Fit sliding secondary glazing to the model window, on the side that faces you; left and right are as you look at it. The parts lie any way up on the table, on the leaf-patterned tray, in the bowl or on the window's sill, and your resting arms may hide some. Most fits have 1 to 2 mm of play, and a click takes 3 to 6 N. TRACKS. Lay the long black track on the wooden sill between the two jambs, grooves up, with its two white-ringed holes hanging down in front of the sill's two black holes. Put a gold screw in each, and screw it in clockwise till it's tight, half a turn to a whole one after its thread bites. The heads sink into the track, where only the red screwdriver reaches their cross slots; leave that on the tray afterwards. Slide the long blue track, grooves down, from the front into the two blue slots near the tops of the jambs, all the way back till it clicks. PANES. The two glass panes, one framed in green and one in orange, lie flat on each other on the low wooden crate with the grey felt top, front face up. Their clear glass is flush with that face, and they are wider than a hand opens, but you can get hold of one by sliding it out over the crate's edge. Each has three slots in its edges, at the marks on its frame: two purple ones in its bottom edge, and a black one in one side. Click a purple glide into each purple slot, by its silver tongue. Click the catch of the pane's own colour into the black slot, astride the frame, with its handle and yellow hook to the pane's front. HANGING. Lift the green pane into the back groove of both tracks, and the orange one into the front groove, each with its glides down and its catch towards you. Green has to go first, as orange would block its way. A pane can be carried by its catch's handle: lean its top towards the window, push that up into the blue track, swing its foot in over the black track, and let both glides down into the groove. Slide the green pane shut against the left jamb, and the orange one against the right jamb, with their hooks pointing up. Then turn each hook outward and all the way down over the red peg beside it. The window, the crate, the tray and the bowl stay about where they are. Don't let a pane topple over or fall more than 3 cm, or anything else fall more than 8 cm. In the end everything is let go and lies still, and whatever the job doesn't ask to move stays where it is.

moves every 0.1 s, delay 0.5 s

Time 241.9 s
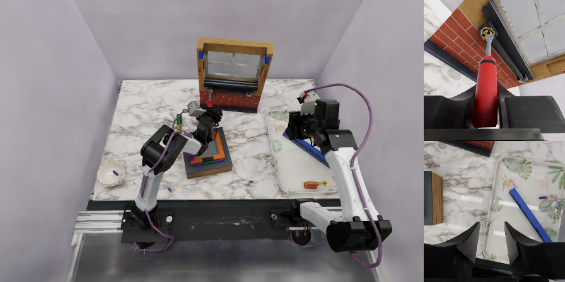C560 R580682368484566573598501521043 L508709418510503599556417497019

L500503500
L500503500
L500503500
L500503500
L500503500
L500502500
L500503500
L499504501
L498504501
L497505501
L498505500
L499505500
L500505500
L499505500
L500505500
L500505500
L500505500
L499505500
L500505500
L500505500
L499504500
L499504500
L499503500
L499503500
L499502500
L499501500
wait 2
L499501501
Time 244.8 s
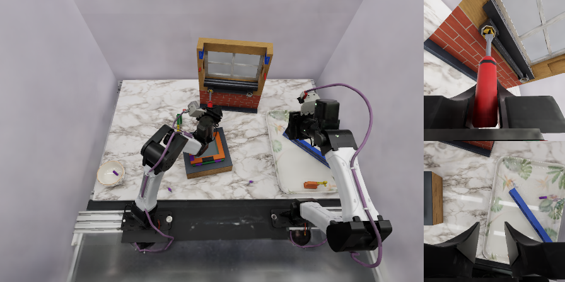C560 R580682368484566573598501521043 L508710418510503599556418497019

L499501502
L499501502
L499501502
L499500502
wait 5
L501499502
L501499502
L501499503
L501499503
L500500503
L500501502
L500502502
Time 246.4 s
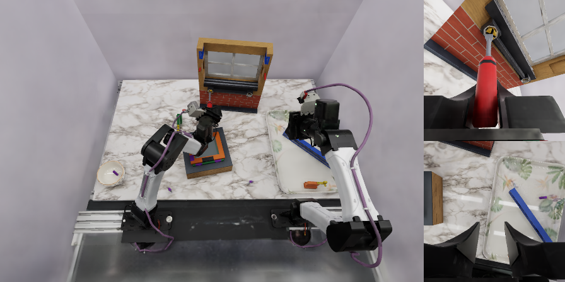C560 R580682368484566573598501521043 L507710418510503599557418497019

L500502502
L501502502
L500502502
L500503503
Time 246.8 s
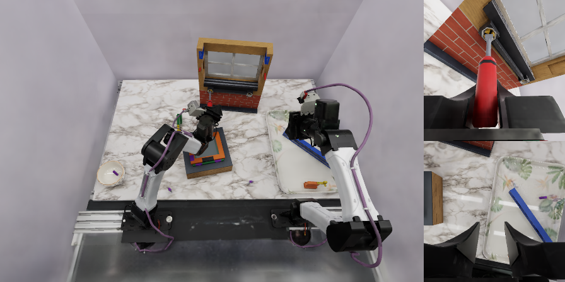C560 R580682368484566573598501521043 L508710419510503599556417496019

L500500500500500500490
hold
hold
hold
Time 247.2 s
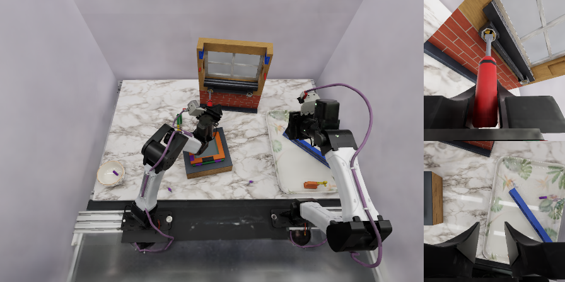C560 R580682368484566573598501521043 L508709420510502599556417496019

L502501498
L504501497
L503501497
L503501497
L503501497
L503501497
L503501497
L503501497
L502501498
L501501498
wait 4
L497502500501500507490
L496504502502500514490
L495506503502500520490
L494508505503500524490
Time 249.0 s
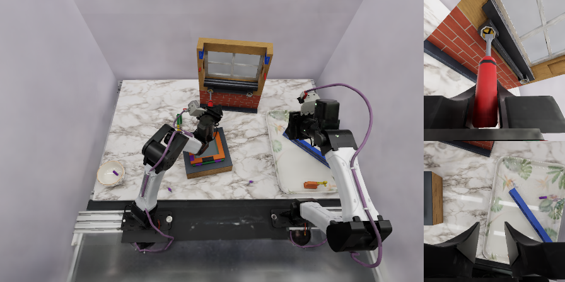C560 R580682368484566573598501521043 L508710419511502599556417496019

L494508507503501525490
L493506507503501526490
L494503507504501526490
L494499509504501526490
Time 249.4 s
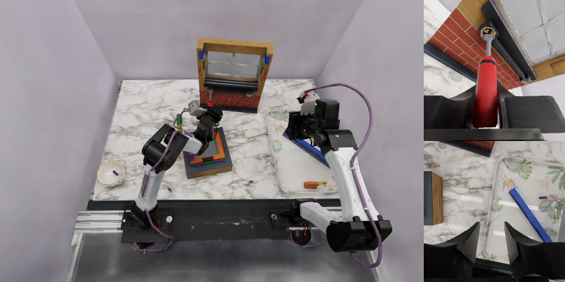C560 R580682368484566573598501521043 L508710419510502599560420496019

L493498510505501526490
L492499510504501526490
L497496508503501513490
L501494506501501499490
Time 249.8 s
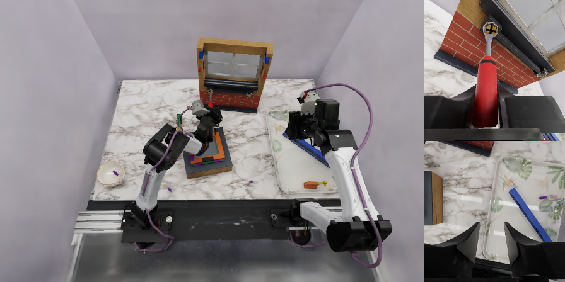C560 R580682368484566573598501521043 L507714420510504599577436495019

L505491505500502487490
L507490504499501480490
L508488503499501476490
L508487503498501474490
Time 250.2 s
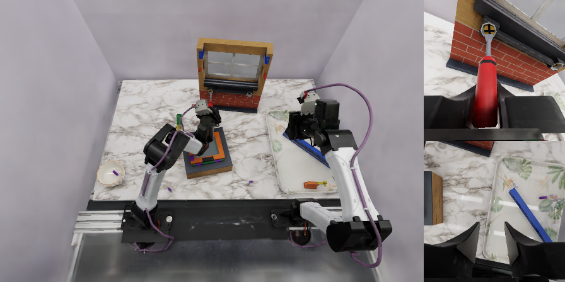C560 R580682368484566573598501521043 L505715420509503600589455493019

L505490504500501487490
L501493505501501500490
L497496505503501512490
L494497506503501520490
